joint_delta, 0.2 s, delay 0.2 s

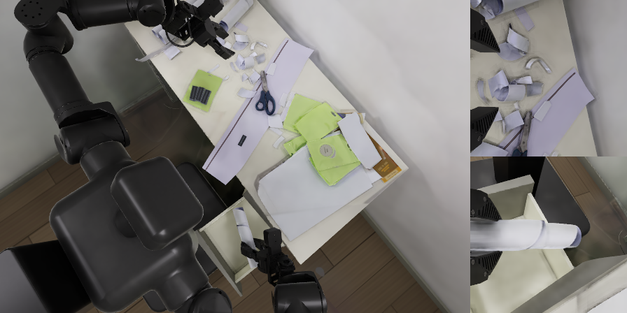R joints 118 -84 -79 -142 -54 42 28, 143 -234 -56, -19 45 -87, 85 -37 -38, 37. L joints 32 98 31 -107 97 46 4, 515 383 120, 55 -19 -82, -32 -95 0, 72. Camera 175 -107 997, 12 16 -98, 80 -60 0

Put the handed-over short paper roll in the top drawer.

R635411684579455279044485 L613567509644671383648501
